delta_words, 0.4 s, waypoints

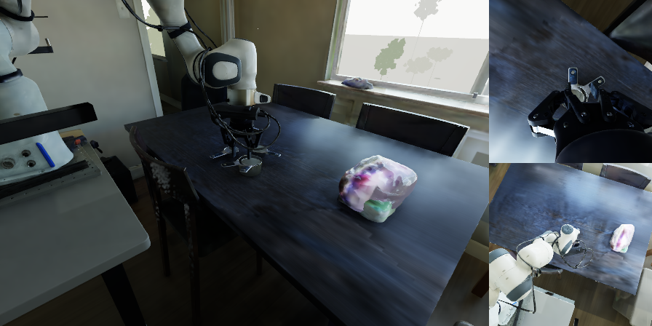R -12 388 720, -2 99 -12, -95 2 31, 50. Camera 482, 0 50 86, 100 1 0

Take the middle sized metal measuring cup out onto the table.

R right 14 down 2 near 11 tipnear 1 ccw 3 tipleft 1 open 1
